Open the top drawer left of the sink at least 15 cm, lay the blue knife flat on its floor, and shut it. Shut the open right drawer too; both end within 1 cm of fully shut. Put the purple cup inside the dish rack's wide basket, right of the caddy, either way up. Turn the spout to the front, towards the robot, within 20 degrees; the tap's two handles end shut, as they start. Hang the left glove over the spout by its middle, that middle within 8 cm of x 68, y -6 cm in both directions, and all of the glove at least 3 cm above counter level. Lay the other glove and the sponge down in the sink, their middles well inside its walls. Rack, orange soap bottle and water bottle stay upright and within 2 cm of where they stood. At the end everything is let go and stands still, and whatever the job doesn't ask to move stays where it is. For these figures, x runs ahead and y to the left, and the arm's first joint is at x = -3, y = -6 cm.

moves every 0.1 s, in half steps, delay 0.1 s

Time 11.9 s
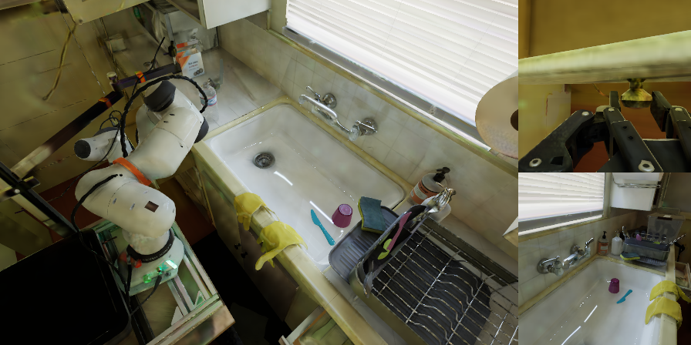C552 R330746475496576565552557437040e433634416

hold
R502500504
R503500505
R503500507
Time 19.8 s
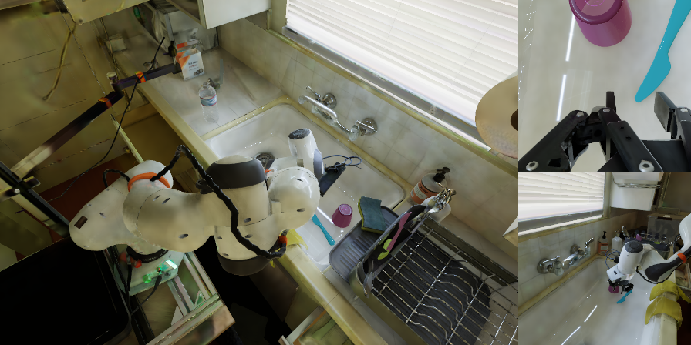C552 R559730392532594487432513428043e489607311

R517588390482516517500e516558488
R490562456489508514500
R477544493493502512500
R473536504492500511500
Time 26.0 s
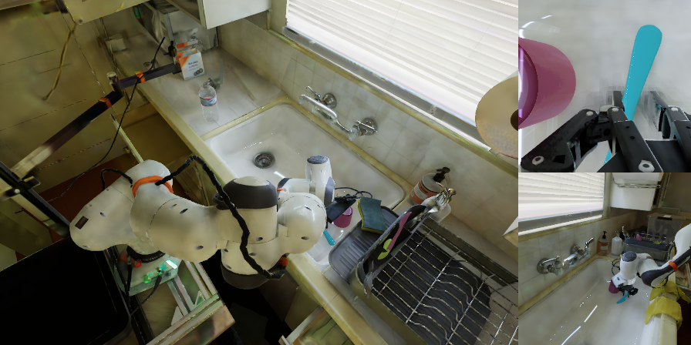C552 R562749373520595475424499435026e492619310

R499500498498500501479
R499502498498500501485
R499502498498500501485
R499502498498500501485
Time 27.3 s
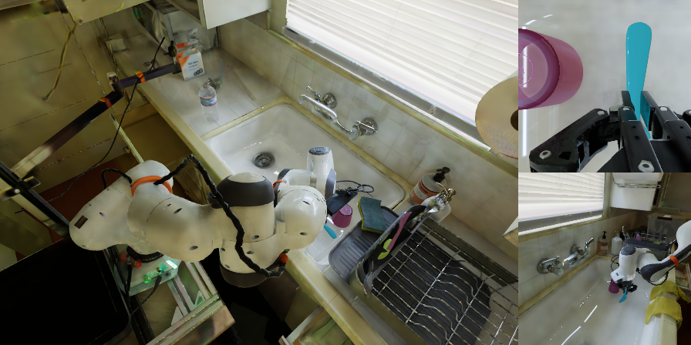C552 R561738377519595476423499436015e490613309

R431344513496484497490
R424350512495482498490
R421356511495482498490
R421356511494482496490
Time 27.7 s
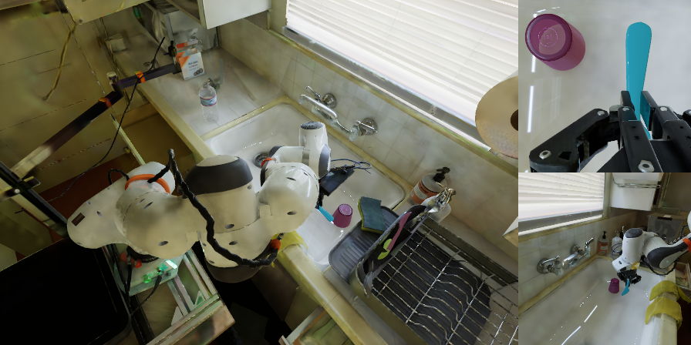C552 R552715383520595478428499431015e483599307

R424356512496484495490
R448398502496488495490
R473440490496492495490
R495476485496496495490
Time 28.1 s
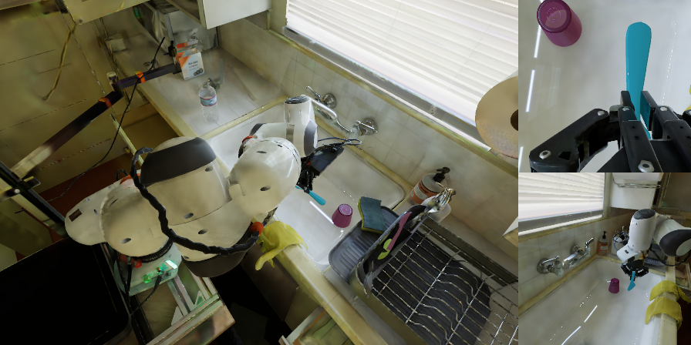C552 R541697387522595478433498426015e474587305

R506490488
R508490494
R512490497
R512488497
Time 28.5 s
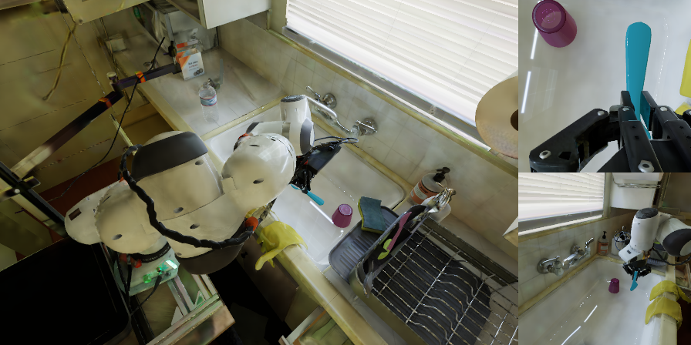C552 R539696385522595477434497425015e471584305

R511490499
R508492503
R506496504
R504498505
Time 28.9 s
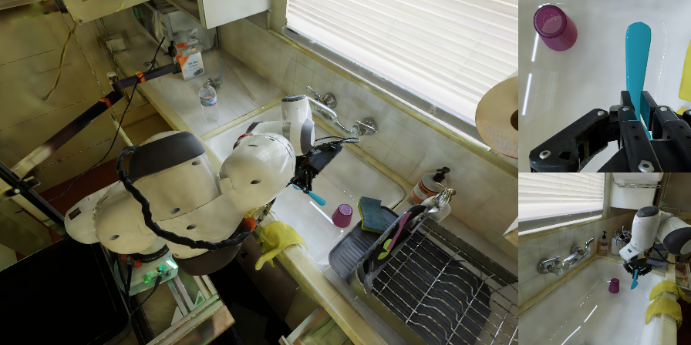C552 R540695384523594476434498425015e471584305

R503500505
R502500504
hold
hold
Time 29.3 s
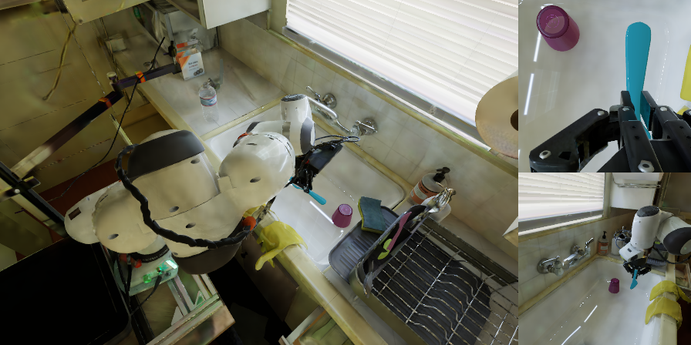C552 R541694385524594477434498425015e471583305

hold
R497502508503500501490e502502499
R481504529507502501490e505504502
R458508560513504500490e510506506
R422510597519508502490e515510513
R385512632526512503490e522514518
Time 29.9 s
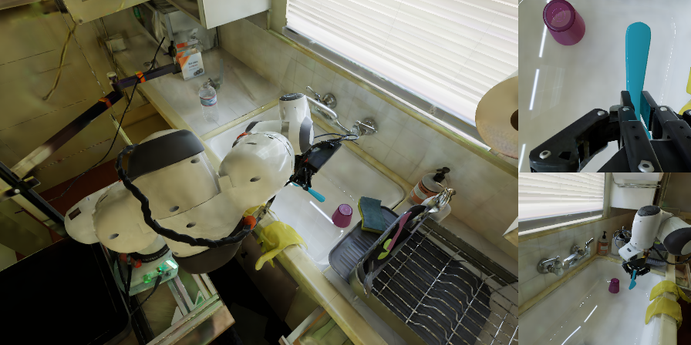C552 R539694389524595481434502425015e471583306

R352510656532516507490e528518522
R323508668536518512490e533522524
R299504668539520517490e535526523
R277498661539524521490e538530524
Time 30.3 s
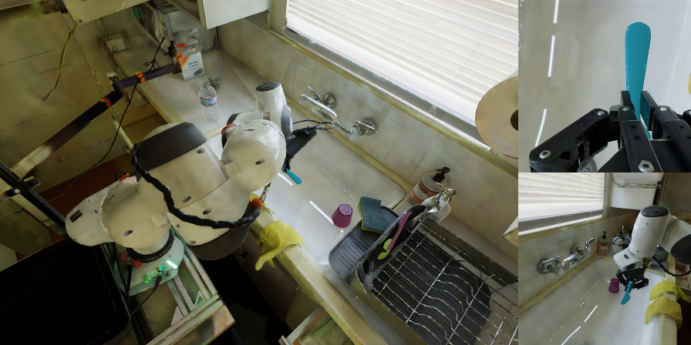C552 R519695411522597494431511429015e473584310

R261492649539526526490e538534524
R248484632537526531490e538536524
R244478610534526535490e538536524
R248470588531524536490e535536523
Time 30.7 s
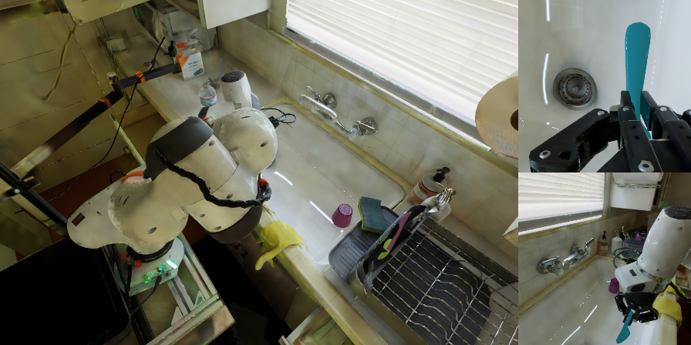C552 R484694434512599511423516438015e477585316

R259466565525524539490e534536521
R275464544521522539490e532536520
R301464528515520537490e530534517
R330466514513518532490e527532514
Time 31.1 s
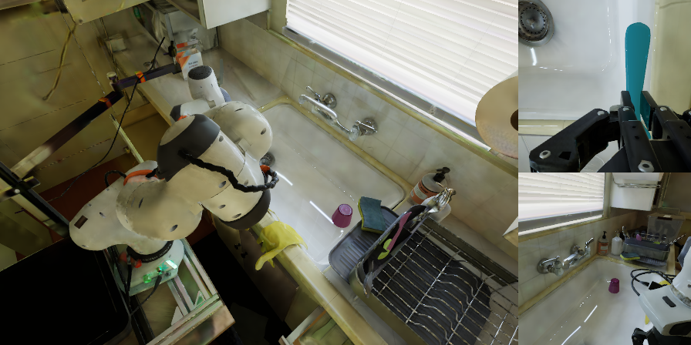C552 R450690444497597522416510447015e480588321

R366470506508516527490e523530511
R406476502505512520490e520526506
R444482502502508514490e516522501
R469486504502506510490
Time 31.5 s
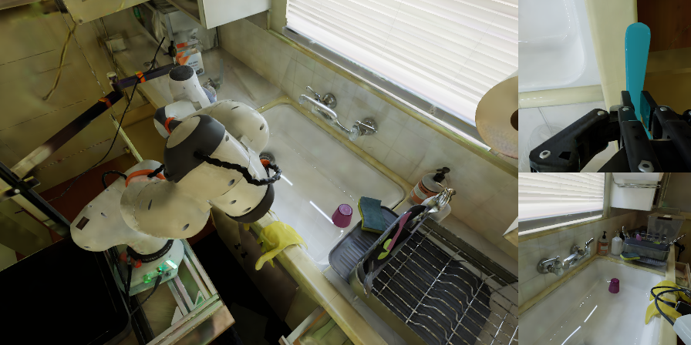C552 R431687445489596526412503452015e482589323

R482488504502506508490
R485488505501506506490
R486490504501504506490
R486490504503504505490
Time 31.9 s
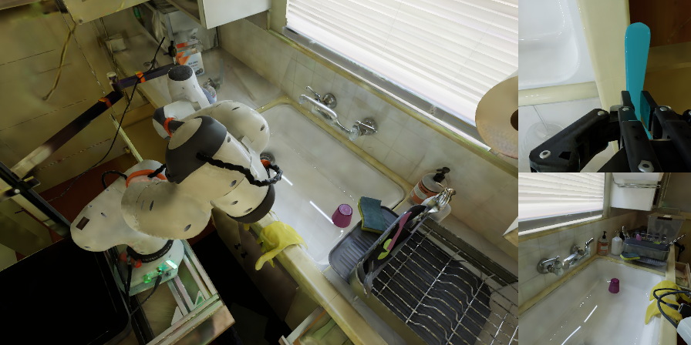C552 R430687445487595527412501453015e483590323

R488490503
R490492502
R494496501
hold
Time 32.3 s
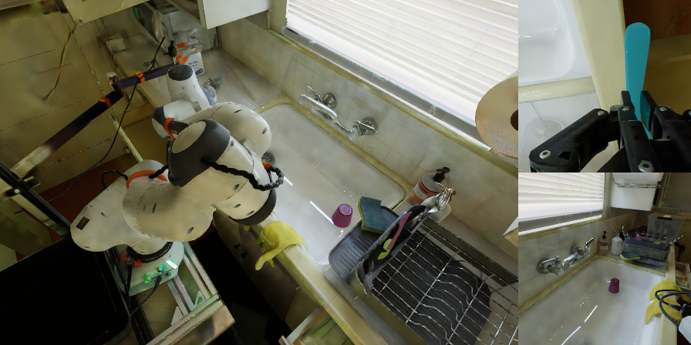C552 R428685446485595528411500454015e484591323

hold
R504502498
R506502499
R506502499
R506502499
R506502499
R506502499
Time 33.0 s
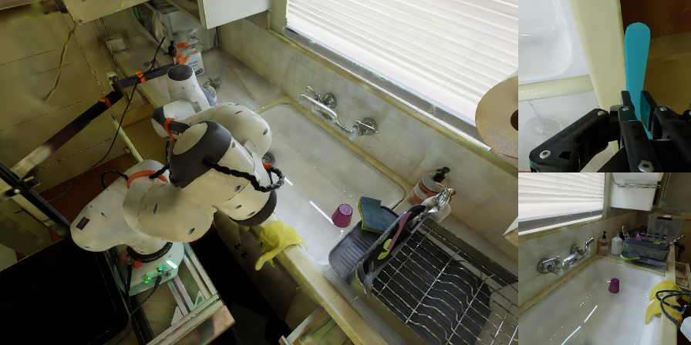C552 R428685446485595528411499454015e484592322

R504502498
R504502498
hold
hold
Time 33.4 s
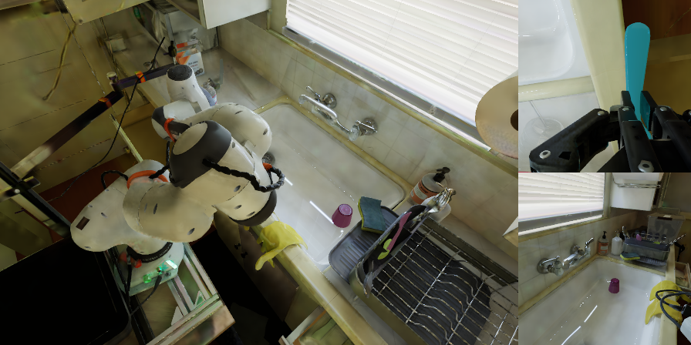C552 R428685445485595528411500454015e484592323

hold
R477516508502500504490
R453532518503500507490
R428546525506500513490
R434542524506500513490
R433546527506500513490
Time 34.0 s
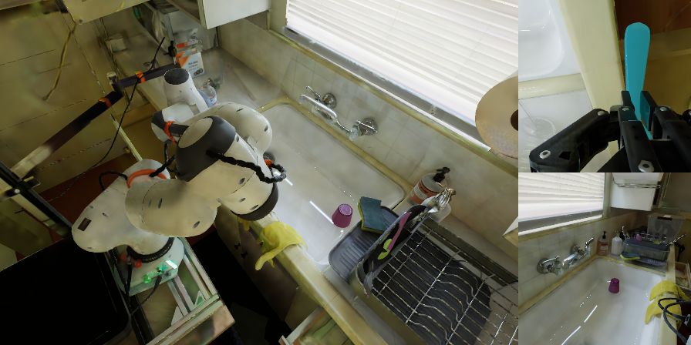C552 R422689447483594529411498454015e485593327

R435546531508500512490
R429550538509500514490
R445540533508500512490
R444542535508500512490
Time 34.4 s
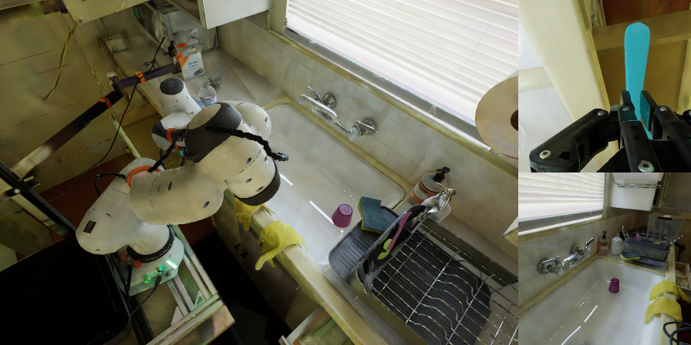C552 R412695449478592532411495454015e487594337

R440542537508500512490
R432550539509500514490
R444540531508500512490
R438540534509500514490
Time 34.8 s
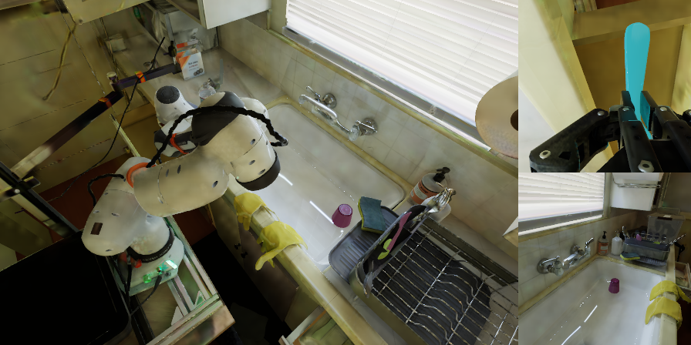C552 R403701453474590535412492454015e487597349

R432540534509500515490
R422548537509500520490
R434540529506500517490
R428544530505500520490
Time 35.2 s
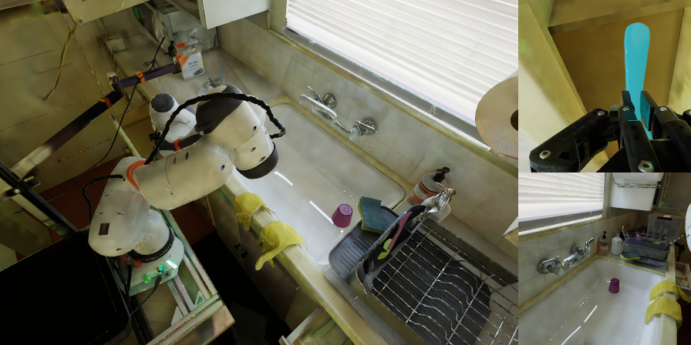C552 R395707457471587539412492453015e487601359

R424546531506500522490
R416552533506500522490
R430546524505498520490
R425550524506498522490
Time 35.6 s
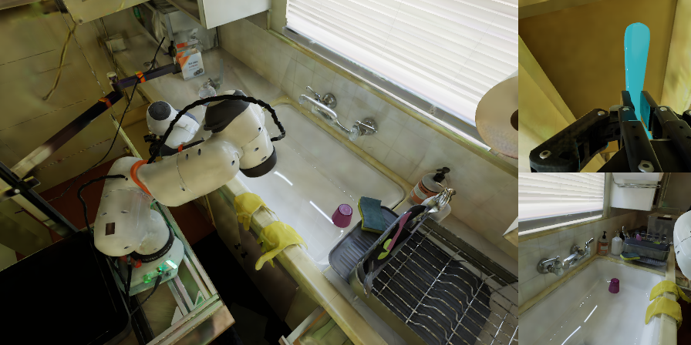C552 R386712461466584543412488453015e488611368

R424556527507498523490
R416562529510498526490
R431552522506498522490
R437554516492492506490
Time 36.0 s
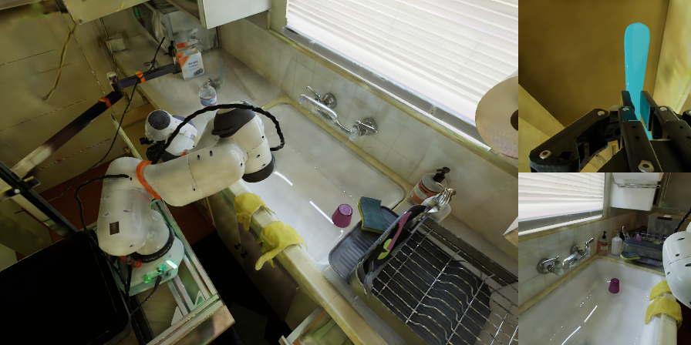C552 R377718465460579547414485452015e488624374

R444554513481486489490
R457556512474478473490
R464556513471474463490
R481554511471472458490
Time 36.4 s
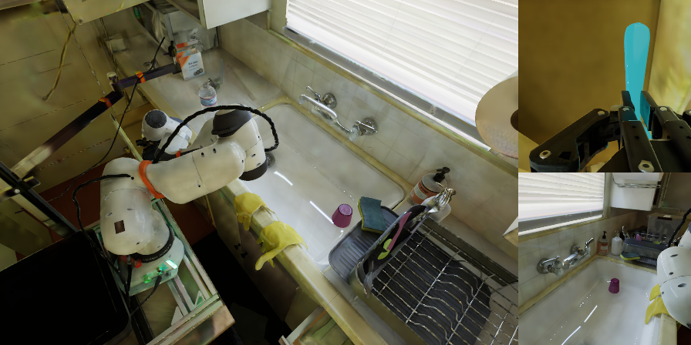C552 R370726466460583538415482450015e484630382

R498550510472472456490
R511542508472472456490
R518536505472472456490
R518532500471472456490
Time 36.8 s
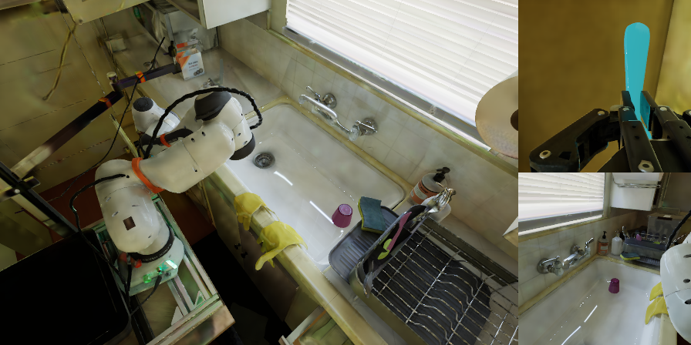C552 R367732468473593523418490443015e474625393

R517530499471470456490
R514528498469470457490
R513528498469470457490
R511536499470476465490
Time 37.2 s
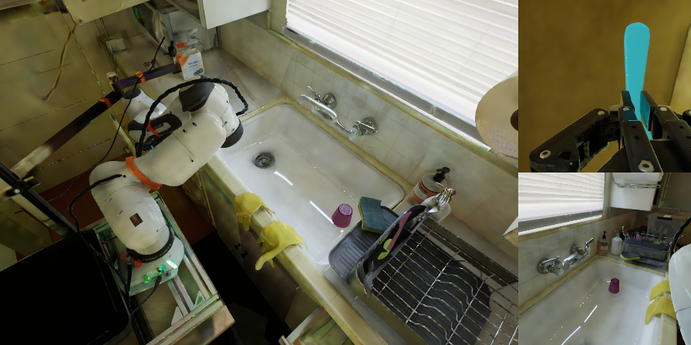C552 R370737468494600506425499434015e462621402

R510544502473480471490
R512552501477486480490
R511560499481490487490
R506556495481494493490
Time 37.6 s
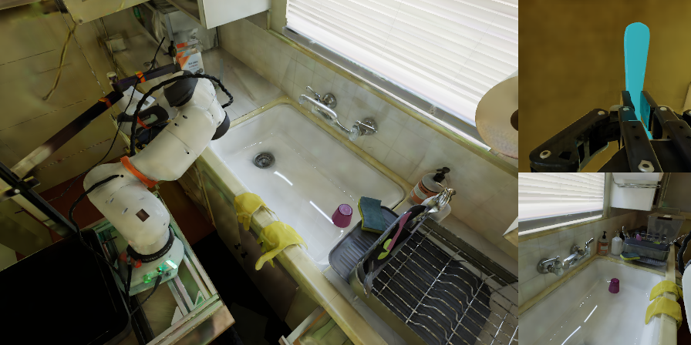C552 R371740469509599496430504428014e452622408

R502552490483496497490
R499544489484496499490
R497538488486496498490
R497532488487494500490
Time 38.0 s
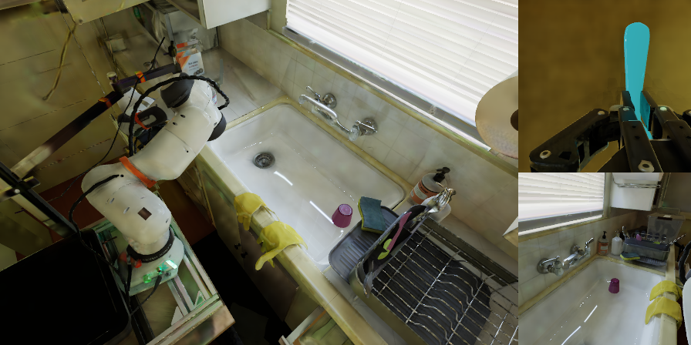C552 R372745470512599493430503428014e449625410

R496526486488494499490
R496522486489494501517
R498520486489494501517
R498518486491494500517
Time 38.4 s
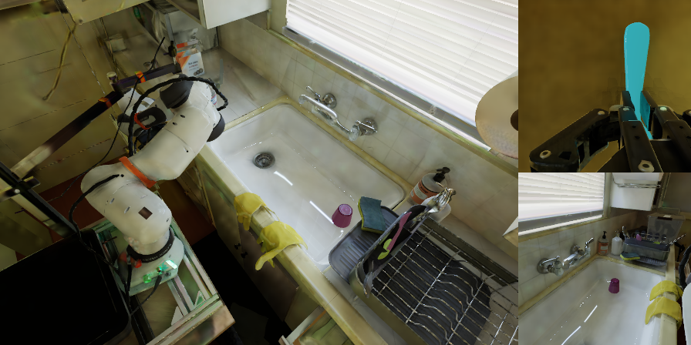C552 R372746470513599492430503428019e448626411

R499518485491494500508
R499516489493496499500
R499512494
R499506498
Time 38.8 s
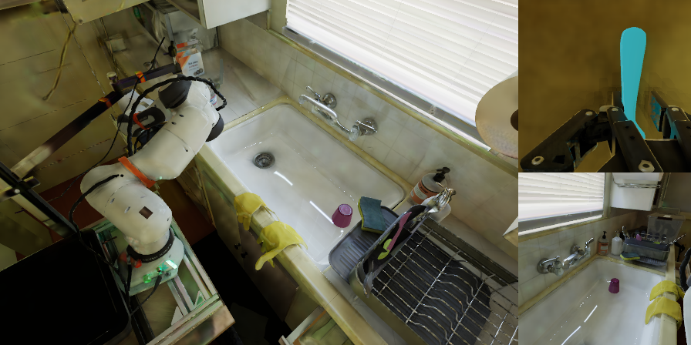C552 R372748469513598489432501427031e447626411

hold
hold
hold
hold
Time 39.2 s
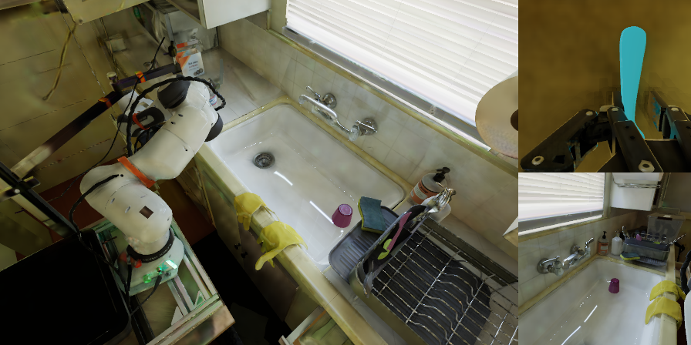C552 R372749469513598488432500427031e447627411

R502484495512500512500
R502470490525500521500
R502456486539498530500
R509442476546500536500
R508434465548500537500
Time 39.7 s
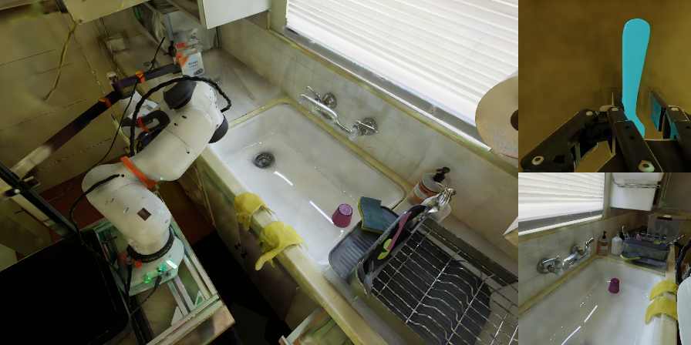C552 R371747470505600498433501426031e453626408

R506428457548500537500
R499420447545498539500
R496410440544496541500
R494400432540494543500
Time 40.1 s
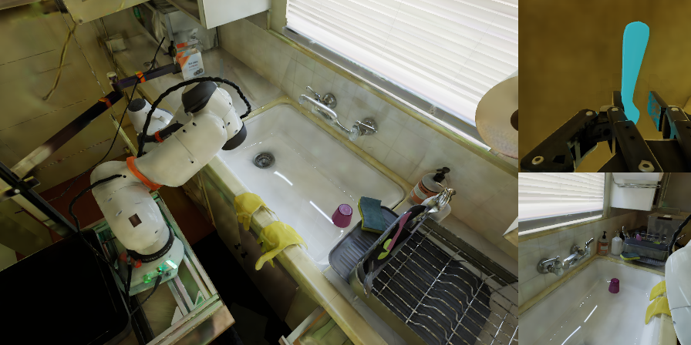C552 R372740468487597520433506426031e468622398

R494394426540494543500
R494416436529496533500
R493440452517498521500
R487458468508500512500e512472474
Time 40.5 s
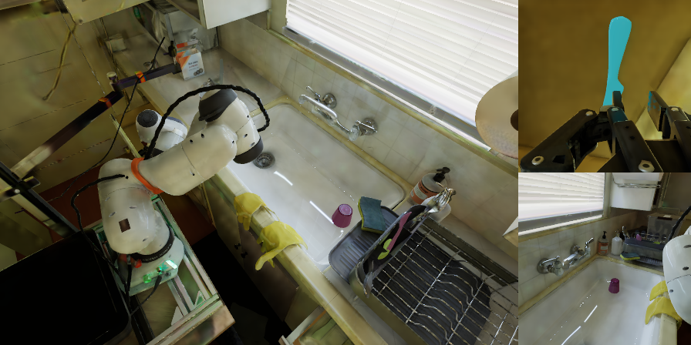C552 R374731461470589535434507425031e479620386

R481466483506500508500
R480468490505500506500
R482470491505500506500
R491478491
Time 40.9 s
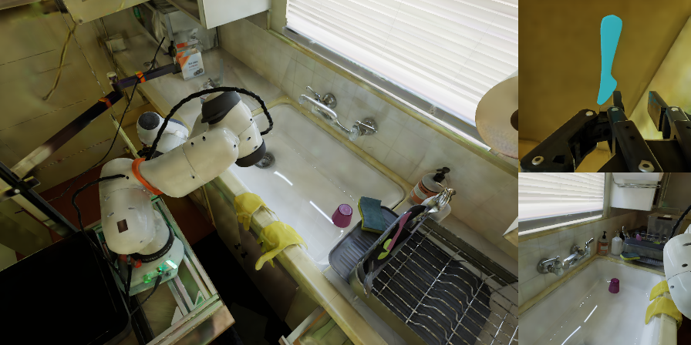C552 R372728459467587537434506425031e481620384

R498486492
R503492496
R504496498
hold
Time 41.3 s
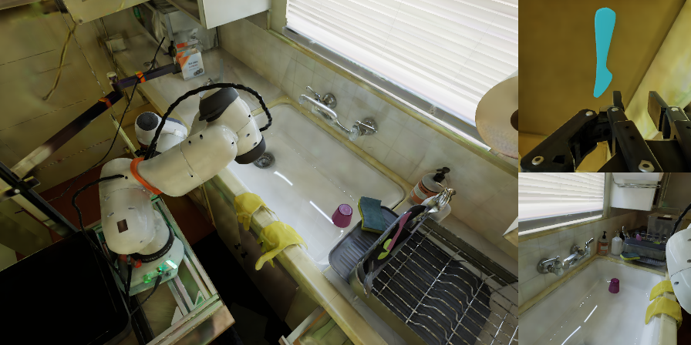C552 R371726458466586538434506425031e480617384

hold
hold
hold
hold
R480492481507492497487
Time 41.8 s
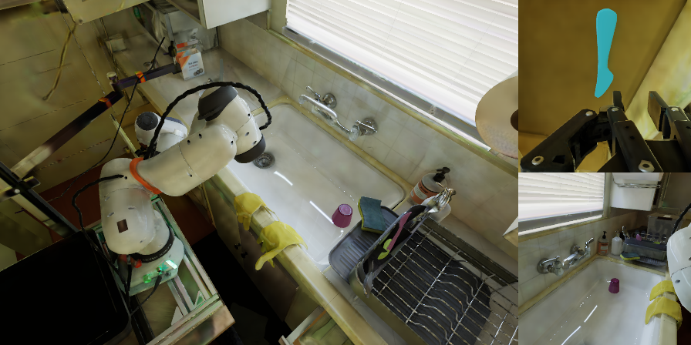C552 R372725458466586538434507425031e480616383

R462484458516484492487
R452478445519482489489
R449478434524480484485
R448478432526478481486
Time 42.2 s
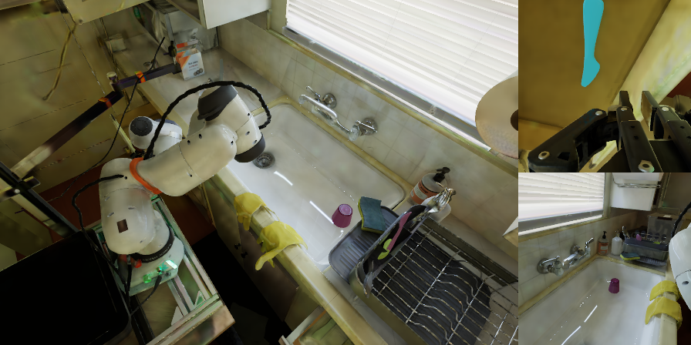C552 R366723452464584541440513421017e480616384

R460484444523482483486
R465514454518484474493
R471544467517486465500
R478544482514490469500e451502556
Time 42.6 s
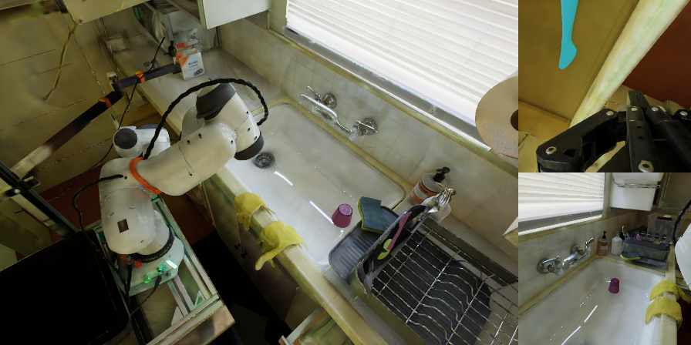C552 R359722443466582546450526417001e478615386

R485564496511492468500
R499580507509494467500
R508590516506494466500
R531574536512502464500
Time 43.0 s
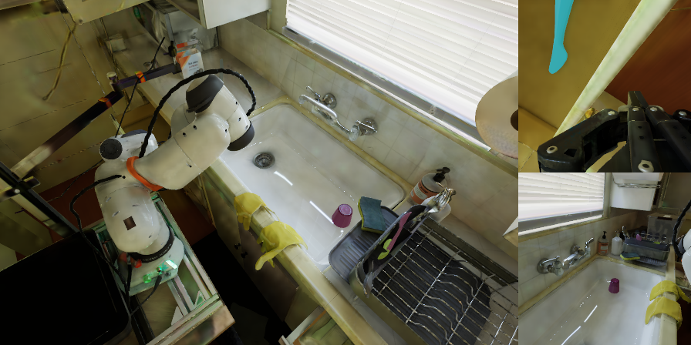C552 R356730440477584549460538417000e471615394

R550552554517508461500
R547530548514510469500
R560518551516512473500
R579514564517514470500
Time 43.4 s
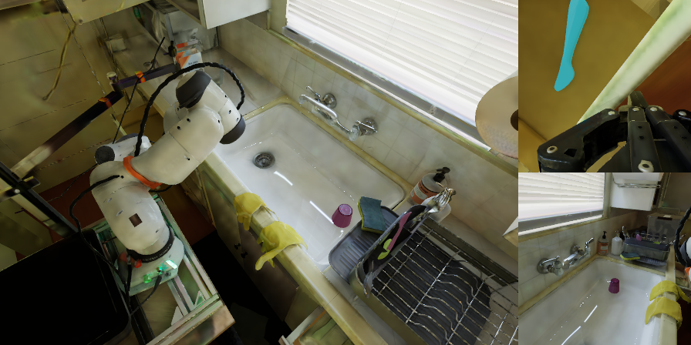C552 R360737444490583555465548420000e464616399

R598514577518518467500
R586512565516514473500e487488506
R590512568516516473500
R592510567517516470500
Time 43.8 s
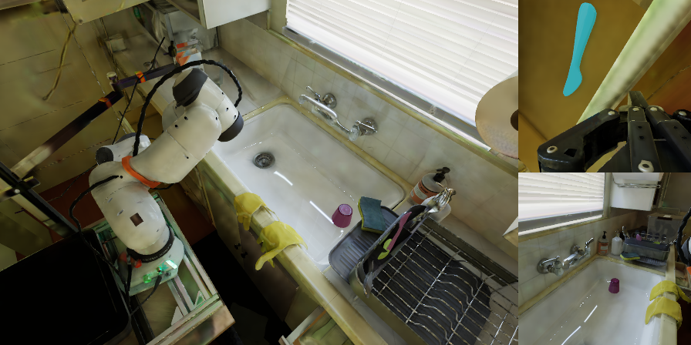C552 R367738451501580560465556425000e463615400

R598510571520516466500
R580510557516514473500
R582510556519516469500
R585508557522520463500
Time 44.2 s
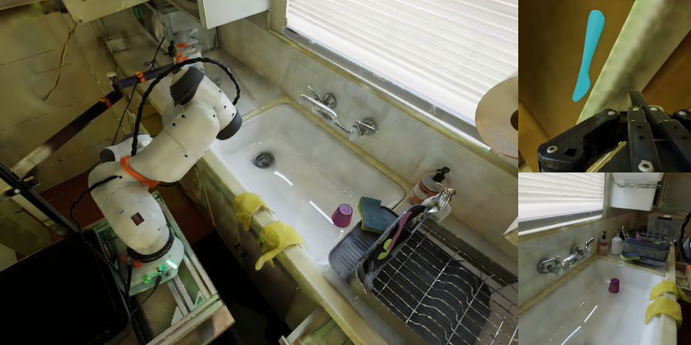C552 R378738459514574565468566432000e461614401

R592508563520520464500
R596508567518518467500
R593508566511512477500
R592508563508508483500
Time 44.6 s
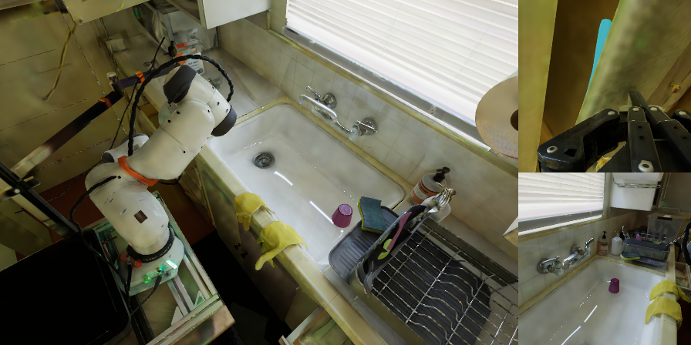C552 R387738467528566570472575440000e457614404

R581506555505504487500
R570506544502502490500
R556506533499500494500
R547508524497500493500e500484496
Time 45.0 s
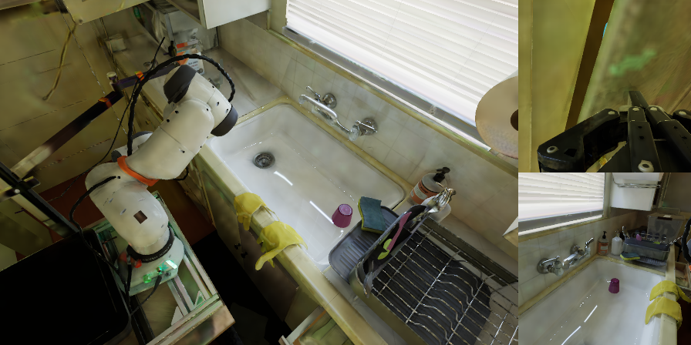C552 R396738474533562572473579444000e458613403

R537510518497498493500e495484498
R534510515497498493500
R535508514498500490500
R535508514498502490500
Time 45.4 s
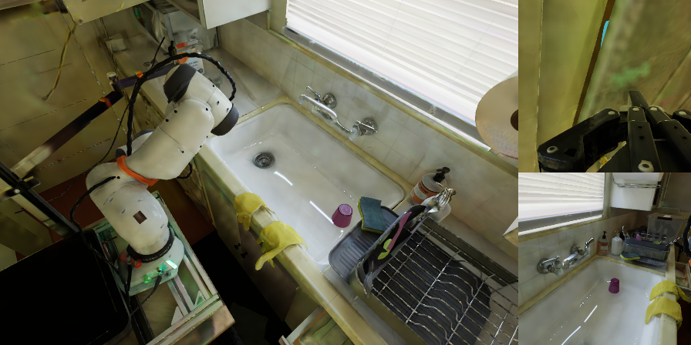C552 R398738475531563572473578444000e458612402

R522484481498506505500
R508458447500508522500
R507424421500514533500
R508400399501516539500
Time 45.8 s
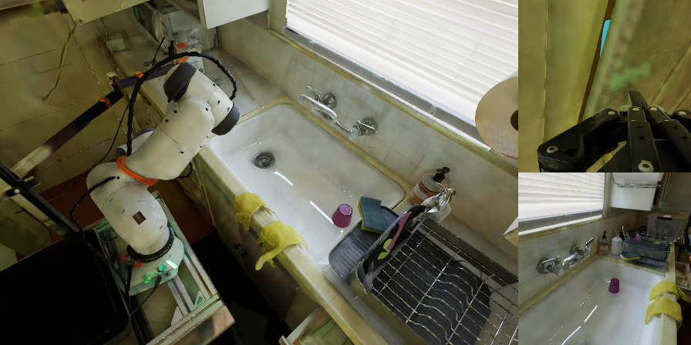C552 R397735474528564572466577445000e460609399

R524382396500520538500
R537374401501524535500
R556370414502526532500
R572368422504528531500
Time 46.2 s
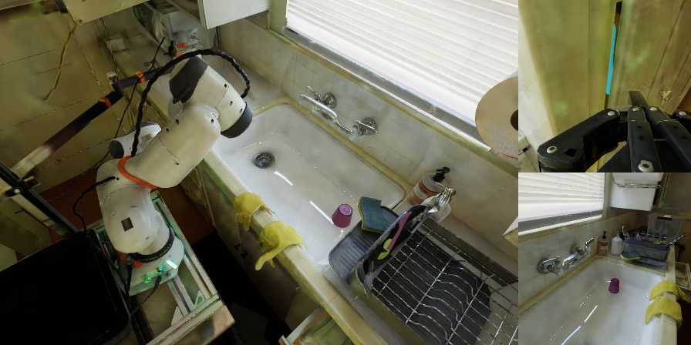C552 R397718463521567571445568451000e470597383

R597382439495530522532
R619396453487532515532
R621424471482528509540
R612442489482522504540
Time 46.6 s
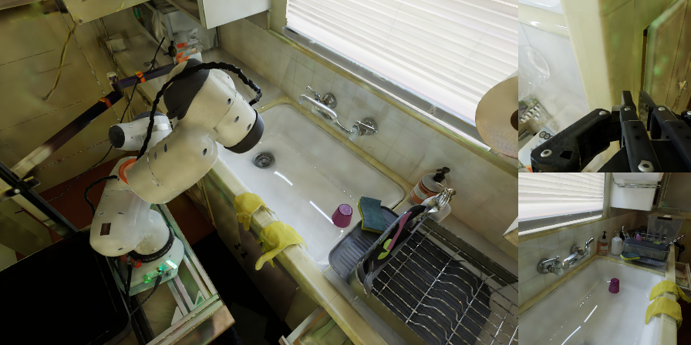C552 R410700455522571567430559460017e476585358

R592458498483516501537e497476413
R575466504485512501540e495484438
R562468510487508502534
R553470515491506500526
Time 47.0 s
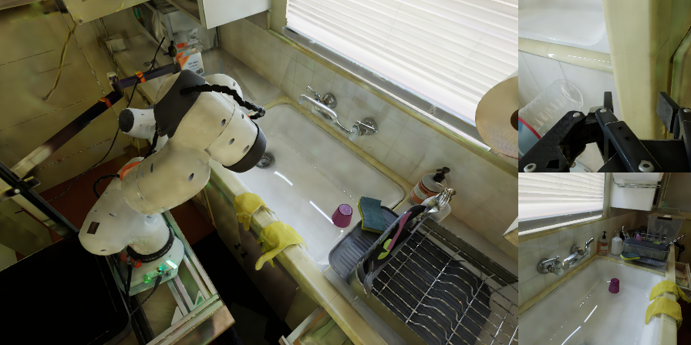C552 R424694453526576559425555463052e476581344

R540476514493504499517
R535478512493502499517
R532480511494502501508
R532480511494502501507
